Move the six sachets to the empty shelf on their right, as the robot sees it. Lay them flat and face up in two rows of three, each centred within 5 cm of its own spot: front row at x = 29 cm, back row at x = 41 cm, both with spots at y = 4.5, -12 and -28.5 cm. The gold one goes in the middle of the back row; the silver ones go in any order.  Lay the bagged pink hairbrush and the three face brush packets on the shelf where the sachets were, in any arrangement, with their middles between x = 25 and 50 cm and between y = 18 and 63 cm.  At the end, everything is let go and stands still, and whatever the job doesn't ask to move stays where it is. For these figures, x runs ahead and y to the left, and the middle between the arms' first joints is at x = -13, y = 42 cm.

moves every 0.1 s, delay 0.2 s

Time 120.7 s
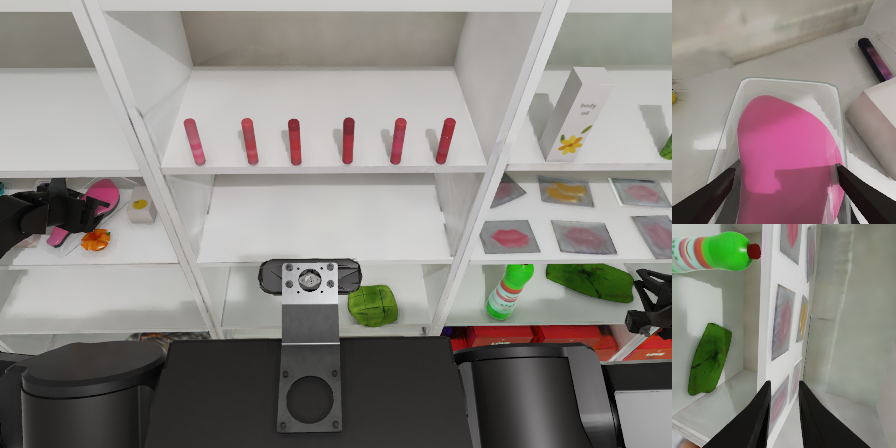C550 R629665362479538590492408537021e627580289 L376675409530561573592500462063e353623301

L500477501
L500471502
L500472503
L500475504503500500490
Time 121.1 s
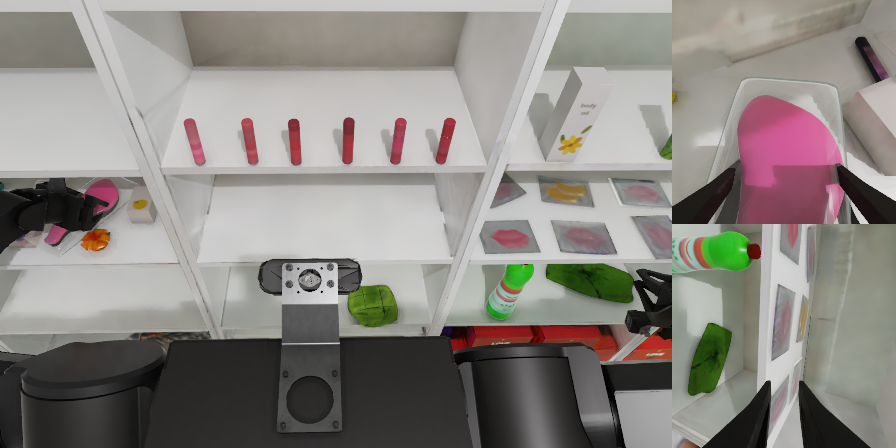C550 R629665362479538590492408537021e627580289 L376673408530563571592499461063e353622301

L500483503
L500486502503500499490
L499487502503500499490
L498488502
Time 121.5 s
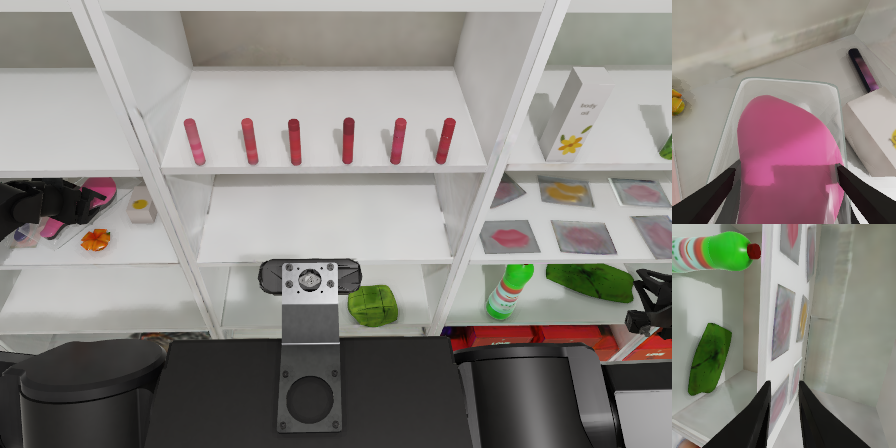C550 R629665362479538590492408537021e627580289 L377669409530563571592500461063e353621300

L499489503
L498489503
L499491502
L499494501
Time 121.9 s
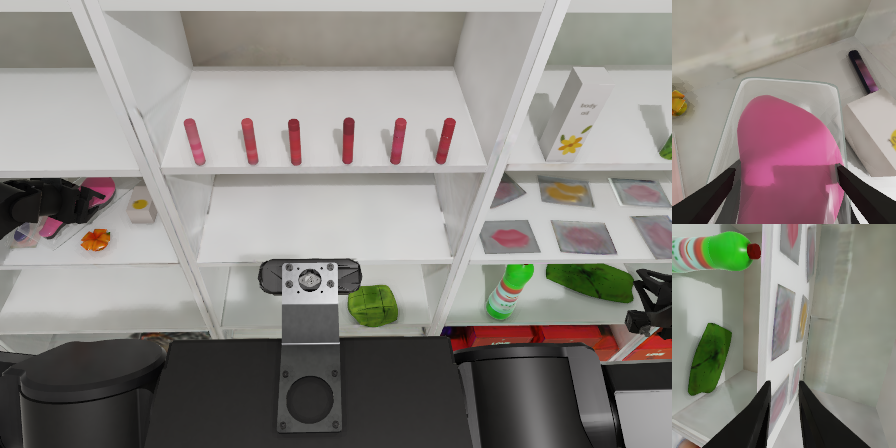C550 R629665362479538590492408537021e627580289 L376668409530563572592500461063e353620300

L500497500
L501498500
hold
hold
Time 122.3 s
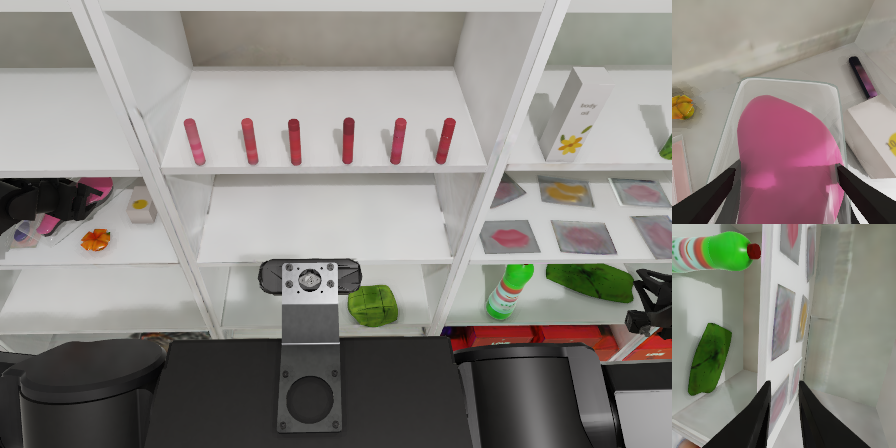C550 R629665362479538590492408537021e627580289 L376666409530562573592500462063e353619299

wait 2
L499500493
L497500486500499500490
L491502465499498501490
L489508448498497501490
L486510434496498502490
L489511430495498502490
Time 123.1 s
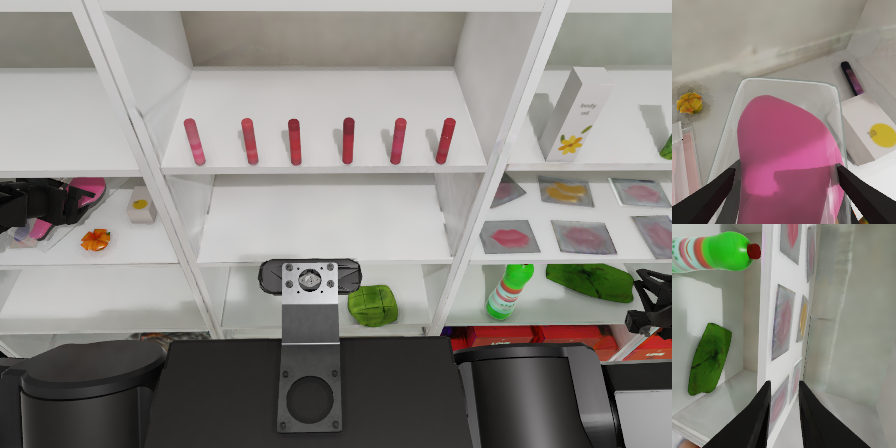C550 R629665362479538590492408537021e627580289 L374663402529558576593500464063e352613292

L495513428495500502490
L502512426495502501490
L519513431495507500490
L535514436494512501490
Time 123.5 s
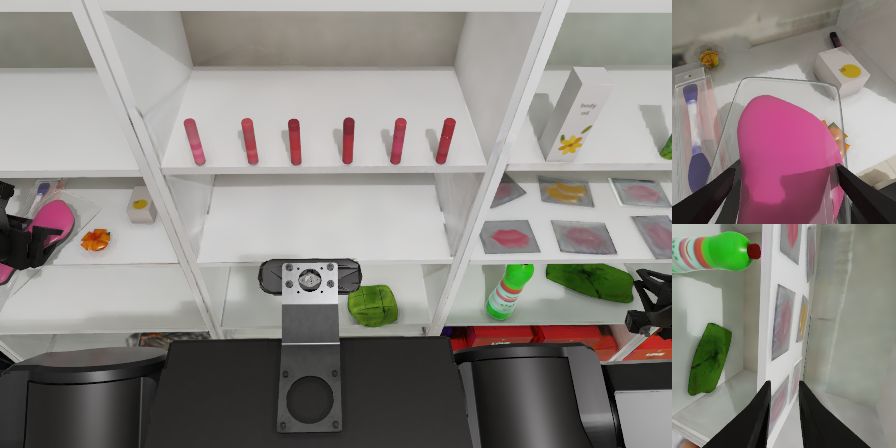C550 R629665362479538590492408537021e627580289 L370661377526557578594502467063e354591277

L554514450495517499490
L564513460496519499490
L568511472497520499490
L570510477497521498490
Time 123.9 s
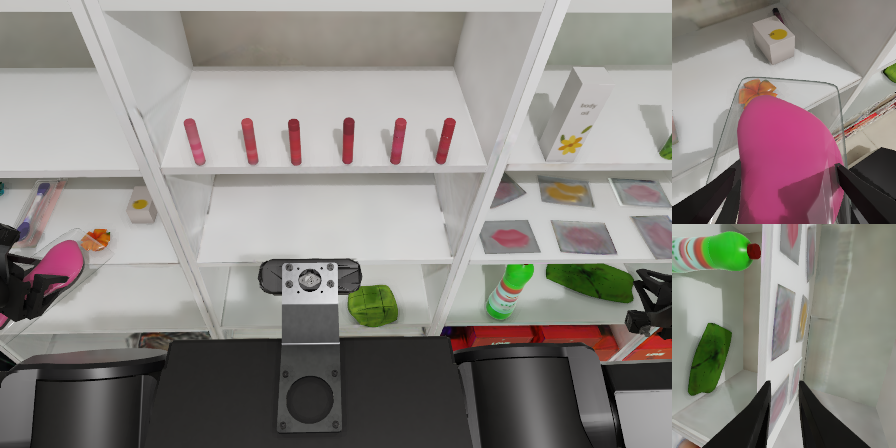C550 R629665362479538590492408537021e627580289 L384663357538560570587503450063e359578271

L571510485498522498490
L574508490498522498490
L575506492499521498490
L574504493500521498490
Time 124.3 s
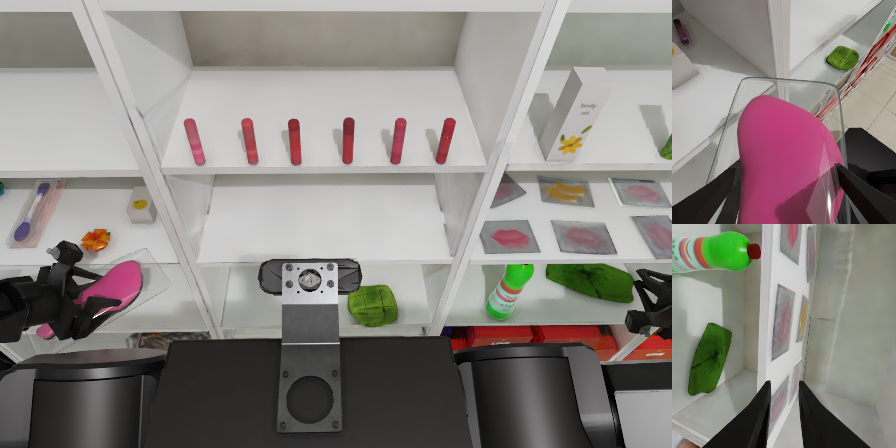C550 R629665362479538590492408537021e627580289 L410666350556562555570501428063e357584274

L574504495500519497490
L574501498501517497490
L573499500502515497490
L573498500502514496490
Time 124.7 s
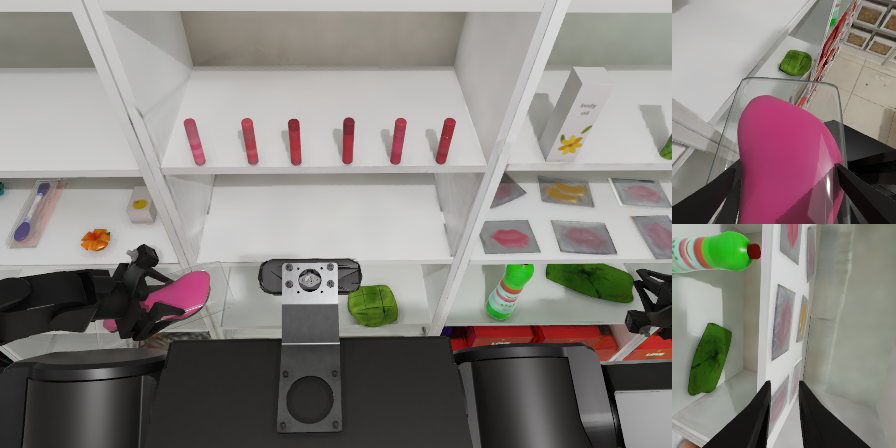C550 R629665362479538590492408537021e627580289 L437669349567564538550499413063e352605287

L572499502501510497490
L571499505501507497490e536566569
L572499505500503497490e547561569
L568501507500499499490
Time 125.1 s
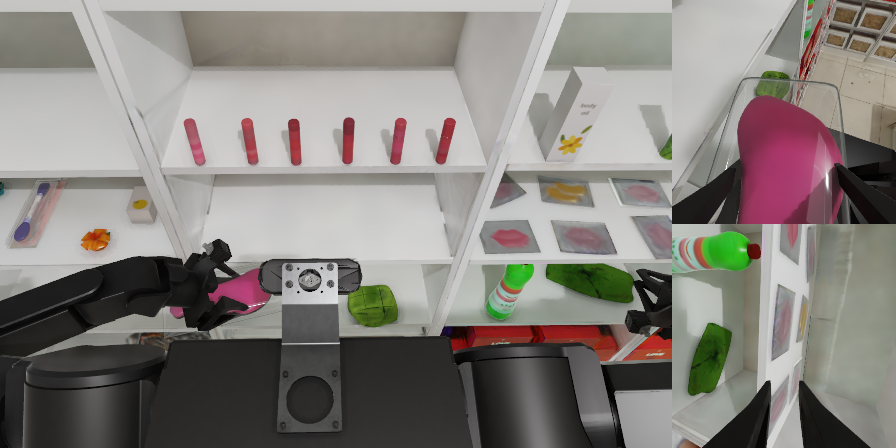C550 R629665362479538590492408537021e627580289 L463669353572562530538501407063e358633308

L570499509499495497490
L567499514499491497490
L564500522499489498490
L560504530498487500490
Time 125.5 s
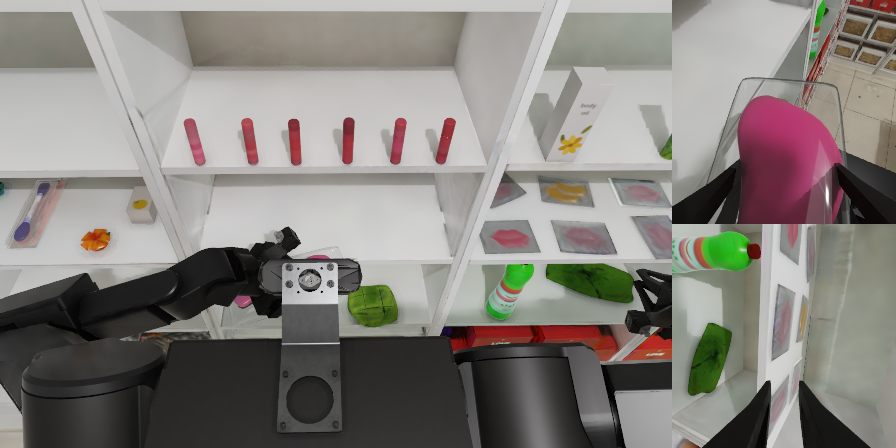C550 R629665362479538590492408537021e627580289 L488668360570561537546501411063e379655333

L555505539498484500490
L551506542499483500490e573513526
L544508547499482501490
L540508549498481502490
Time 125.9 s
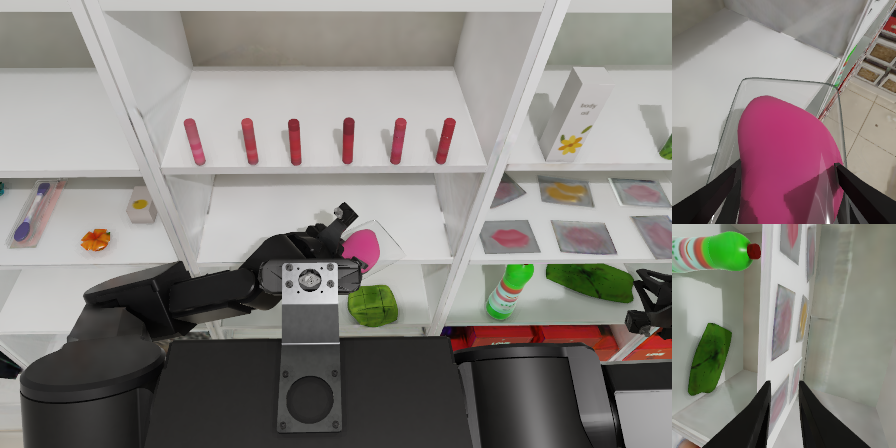C550 R629665362479538590492408537021e627580289 L509667374562559551564500423063e408665350

L535507552499480502490
L535506551499481502490
L529512548498483502490
L526515547499484502490
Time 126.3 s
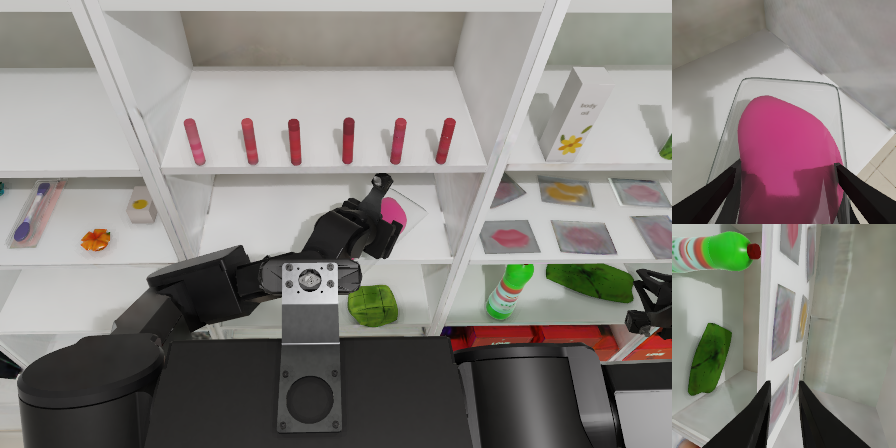C550 R629665362479538590492408537021e627580289 L522667393547559566582499442063e431666357

L514521536499489502490
L506524525499495502490e512500500
L500520513e501500500
L498515508
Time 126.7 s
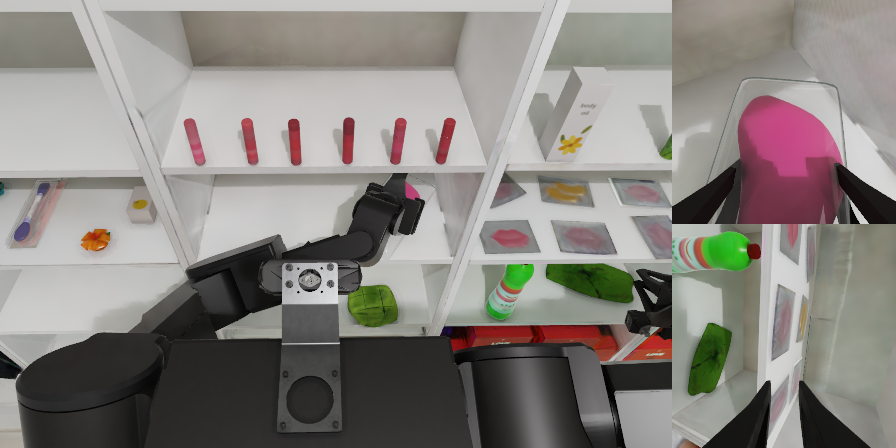C550 R629665362479538590492408537021e627580289 L531672409535560572590499457063e445664360

L499508503
L500506501
L500506500499500501524
L500505500499500501524
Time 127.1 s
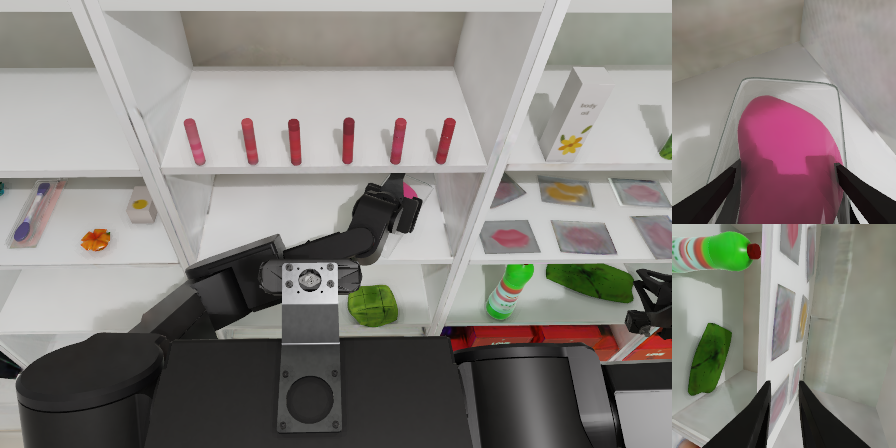C550 R629665362479538590492408537021e627580289 L530675412534560572591499458063e445664360

L500505500500499501519
L500506500
L501505499
L502504498
